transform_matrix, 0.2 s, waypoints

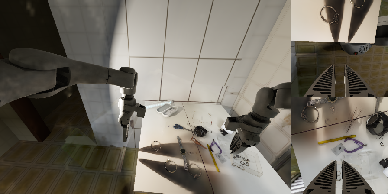R 415 -437 82, 2 1 -100, 95 -30 2, 16. L 481 135 98, -22 10 -97, -97 2 23, 29. Base. Camera 48 26 648, 84 0 -54, 0 -100 1
right matrix: 0.297 0.955 0.022 0.415 0.955 -0.297 0.014 -0.437 0.020 0.017 -1.000 0.082; gripper: 0.016
left matrix: -0.042 -0.974 -0.225 0.481 -0.994 0.019 0.103 0.135 -0.096 0.228 -0.969 0.098; gripper: 0.029
base: 0.000 0.000 0.000

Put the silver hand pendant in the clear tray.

right matrix: 0.334 0.942 0.025 0.427 0.942 -0.334 0.013 -0.387 0.020 0.019 -1.000 0.083; gripper: 0.013
left matrix: -0.042 -0.973 -0.225 0.481 -0.994 0.019 0.104 0.135 -0.097 0.228 -0.969 0.098
